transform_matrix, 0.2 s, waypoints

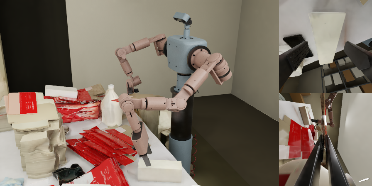R 362 -106 248, 30 95 11, 8 -14 99, 3. L 471 514 127, -34 -2 -94, -41 -89 17, 82. Camera 947 1676 941, -32 -88 -34, -94 34 0
right matrix: -0.951 0.077 0.299 0.362 0.287 -0.135 0.948 -0.106 0.114 0.988 0.107 0.248; gripper: 0.003
left matrix: 0.843 -0.414 -0.344 0.471 -0.449 -0.893 -0.024 0.514 -0.297 0.175 -0.939 0.127; gripper: 0.082

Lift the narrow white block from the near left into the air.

right matrix: -0.937 0.095 0.336 0.365 0.301 -0.265 0.916 -0.139 0.176 0.960 0.220 0.310; gripper: 0.000
left matrix: 0.843 -0.414 -0.344 0.471 -0.449 -0.893 -0.024 0.514 -0.298 0.175 -0.939 0.127
